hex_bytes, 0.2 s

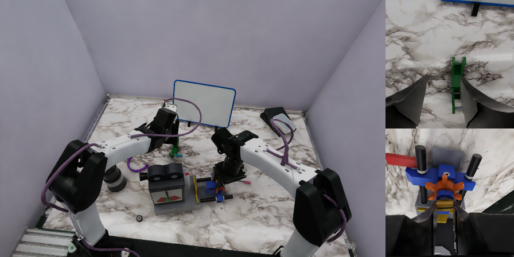R 119 710 319, 1 100 -1, 33 -1 -95, 24. L -86 703 530, 11 64 76, 99 0 -14, 52. Camera 810, 2 78 63, 100 -3 0

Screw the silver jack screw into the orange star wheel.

8008008008007FC84D894800800800800800800652
